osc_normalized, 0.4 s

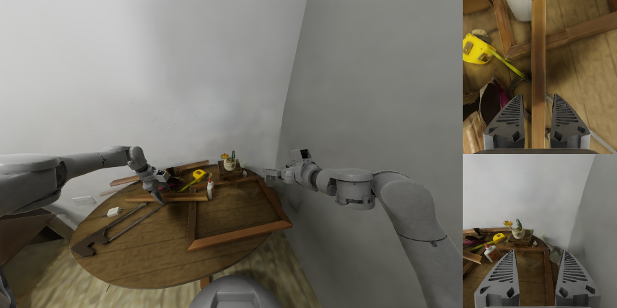R 545 -198 301, 83 21 -51, 24 -97 0, 119. L 586 427 61, 12 -13 -98, -99 5 -13, 80. Base. Camera 50 22 706, 84 -1 -54, -1 -100 0

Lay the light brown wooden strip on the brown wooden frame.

[0.000, 0.000, 0.000, 0.000, 0.000, 0.000, -0.99, 0.004, -0.013, -0.105, 0.002, 0.003, 0.000, -0.33, 0.000, 0.000, 0.000]
